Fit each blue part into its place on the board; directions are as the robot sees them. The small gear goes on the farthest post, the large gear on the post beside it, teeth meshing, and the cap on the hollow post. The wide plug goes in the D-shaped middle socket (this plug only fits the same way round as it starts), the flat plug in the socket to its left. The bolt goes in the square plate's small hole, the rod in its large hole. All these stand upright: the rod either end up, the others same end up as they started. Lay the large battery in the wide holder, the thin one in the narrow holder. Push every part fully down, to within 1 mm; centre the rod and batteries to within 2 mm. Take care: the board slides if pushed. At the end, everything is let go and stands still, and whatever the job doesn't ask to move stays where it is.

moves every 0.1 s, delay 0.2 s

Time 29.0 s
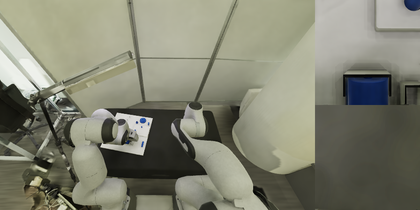C549 R552703360500600501600500506077e559617244 L437771378501600500598499482036e432625318

L505465495
L510453492
L529457481500500500489
L545466470500500500489
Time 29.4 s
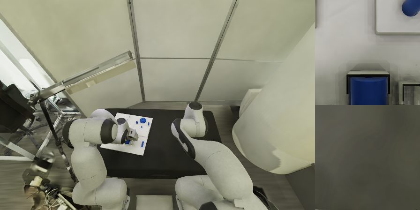C549 R552703360500600501600500506077e559617244 L437766379500600499598500482039e433622314

L557480460500499499494
L562490455499499499509
L555495458
L548496463
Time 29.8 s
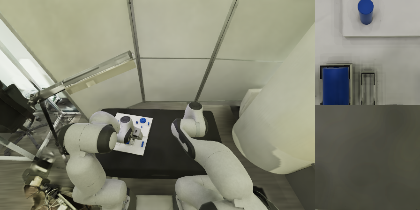C549 R552703360500600501600500506077e559617244 L452758373500600499598500482027e437618306

L535496471
L526496477
L514496484
L506496489
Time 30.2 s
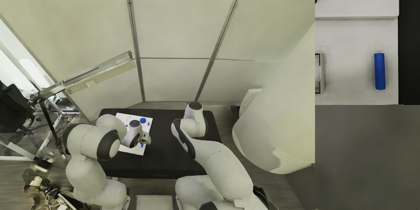C549 R552703360500600501600500506077e559617244 L466759365500600498598500482027e441617302

L501496492
L499496493
L499497494
L499497495
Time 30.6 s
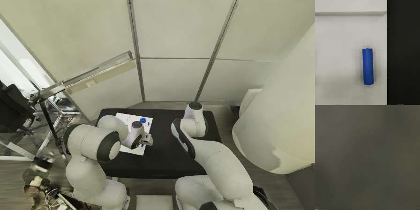C549 R552703360500600501600500506077e559617244 L468758364499600498598500482027e441616301

L499498498
hold
hold
L499501502
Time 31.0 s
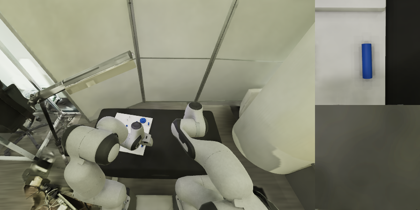C549 R552703360500600501600500506077e559617244 L468757362500600499599500483027e441616299

L500502501
L500502501
L501502501
L501502501
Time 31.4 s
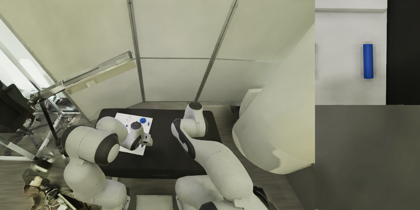C549 R552703360500600501600500506077e559617244 L468757362500600499599500483027e441615299

L501502501
L501502501
L501502501
L501502501
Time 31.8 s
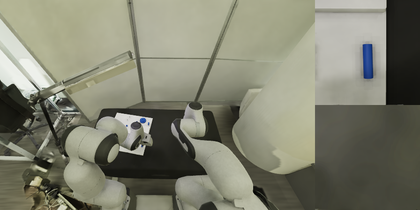C549 R552703360500600501600500506077e559617244 L468757362500600499598500483027e441615299

L501502501
L501502501
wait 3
L500499502
L500499502
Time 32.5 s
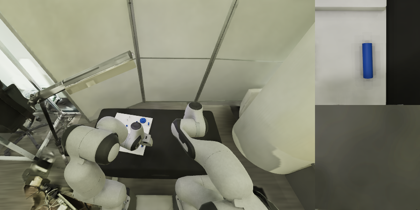C549 R552703360500600501600500506077e559617244 L468758362500600499598499483027e441616300

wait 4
L501508508
L503516517500499500500
L504525521500498500500
L503531522
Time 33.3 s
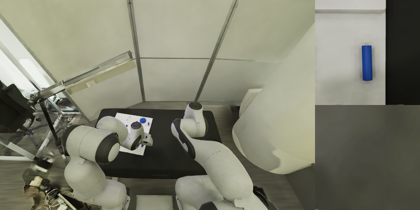C549 R552703360500600501600500506077e559617244 L468758363501600499599499483027e441617302

L503533519
L504530516500498502500
L505524512
L505519509
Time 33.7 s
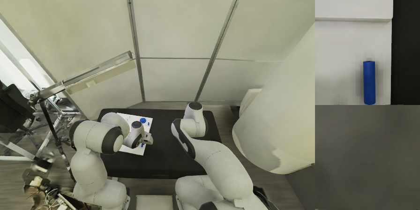C549 R552703360500600501600500506078e559617244 L468766369502600498599498484027e442621311

L505515506
L503512504
L502511503
L502510502
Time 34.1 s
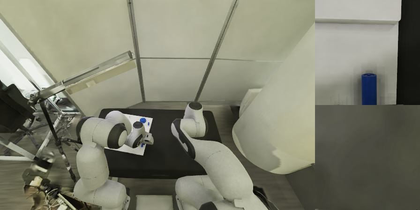C549 R552703360500600501600500506078e559617244 L469771371501600497599499485027e444625317

L502510502
L502508502
L502505502
L502503502
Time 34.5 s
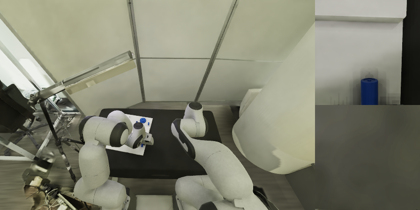C549 R552703360500600501600500506078e559617244 L469774371501600497599499485027e445627320

L502501502
L502500501
hold
hold
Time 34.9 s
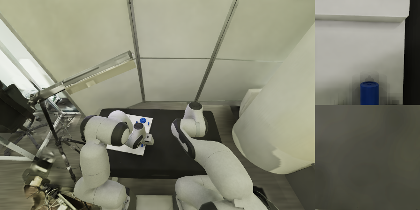C549 R552703360500600501600500506078e559617244 L469775371500600498599499485027e445627320

hold
hold
hold
hold
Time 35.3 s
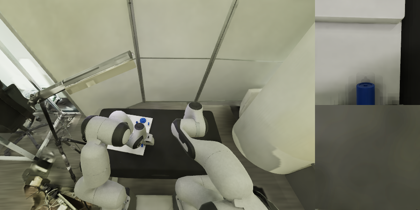C549 R552703360500600501600500506078e559617244 L470775371500600499599500485027e446627320

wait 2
L499500500500500499473
L499500500500500499473
L499500500500500499486
L499500499500500500487
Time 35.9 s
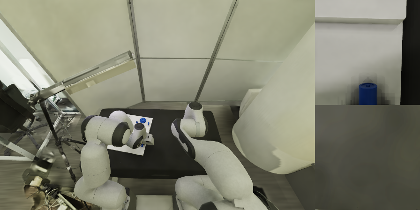C549 R552703360500600501600500506078e559617244 L470775371500600499599500485014e446627320

L499500499500500500487
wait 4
L499490499
L500480500
L493465501498501500490
L485451501496502500490
L470456502494502501490
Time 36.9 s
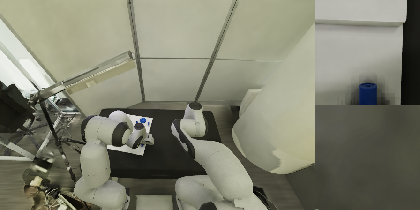C549 R552703360500600501600500506078e559617244 L470773372500600499599500486014e444626319

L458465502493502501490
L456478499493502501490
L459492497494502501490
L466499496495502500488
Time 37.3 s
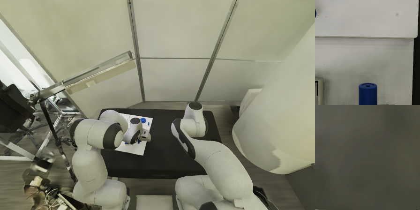C549 R552703360500600501600500506078e559617244 L459764375499600495599500484012e439622313

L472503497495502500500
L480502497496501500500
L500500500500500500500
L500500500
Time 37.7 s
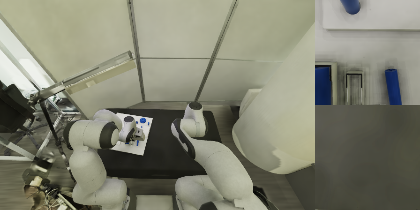C549 R552703360500600501600500506078e559617244 L449764375499600492599500483000e436621312

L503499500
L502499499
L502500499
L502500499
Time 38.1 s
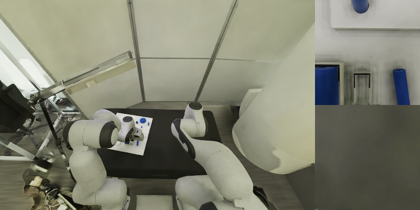C549 R552703360500600501600500506078e559617244 L449765375499600493599500483000e436621313

L512498494502495500528
L523497490504490499528
L530495486505487499524
L533493484505485499500
L522492487504489499500
L511491492503492500500
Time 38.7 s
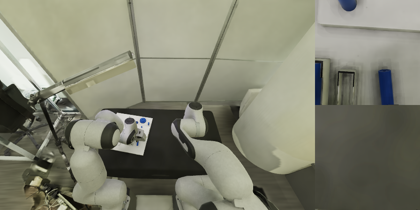C549 R552703360500600501600500506078e559617244 L456765373500600497600500492030e438621312

L502491496502495500500
L498492498501497500500
L498493498
L499493498
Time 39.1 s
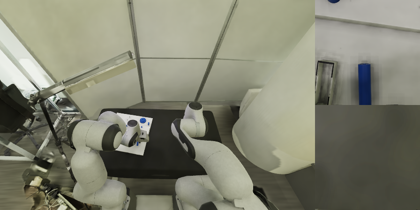C549 R552703360500600501600500506078e559617244 L459765371500600499600500497029e440621311

L500494498
L500495498
L500497498
hold
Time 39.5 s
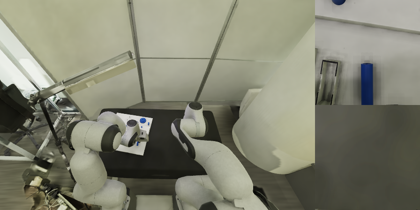C549 R552703360500600501600500506078e559617244 L458763371500600500600500498029e439620310

hold
hold
hold
hold
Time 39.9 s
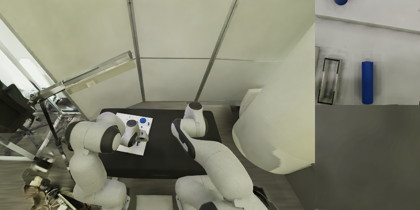C549 R552703360500600501600500506078e559617244 L458763371500600500600500498029e439619309

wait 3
L501501502
L501501502
L501501502
L501501502
L501501502
L501501502
L501501502
hold
hold
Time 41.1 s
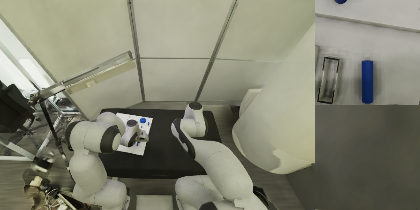C549 R552703360500600501600500506078e559617244 L458763371500600499600500498029e439619309

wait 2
Le500501502
L499501501e500501501
Le500500501
Le500500500
